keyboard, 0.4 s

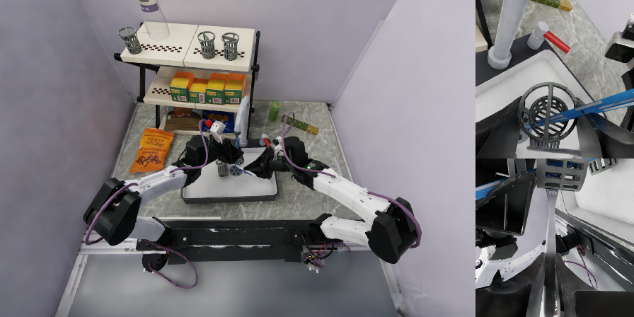R 53 669 351, -83 45 31, 38 89 -26, 13. L 8 683 443, 75 22 63, 64 -48 -59, 57. Camera 864, 2 86 51, 100 -2 0

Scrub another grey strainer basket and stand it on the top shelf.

R> a6 f3 w10 k1 l1 x13 L> f1 s1 x41
